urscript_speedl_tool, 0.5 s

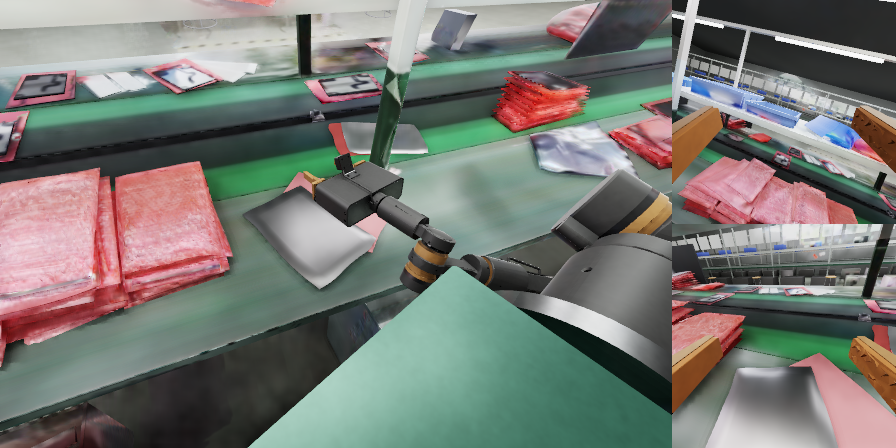R 3 418 517, -64 16 75, 76 4 65, 72. L -493 -38 -246, -61 -28 74, 79 -30 54, 72. Base. Head -41 50. Camera 613, 5 75 66, 100 -6 0

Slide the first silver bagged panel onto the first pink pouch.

speedl(in_tool([-0.296, 0.036, -0.049, -0.09, -0.46, -0.05]), a=5) # right
rq_move(0) # right
speedl(in_tool([0.000, 0.000, 0.000, 0.00, 0.00, 0.00]), a=5) # left
rq_move(0) # left
set_base([0.000, 0.000, 0.000])
set_head([0.00, 0.00])
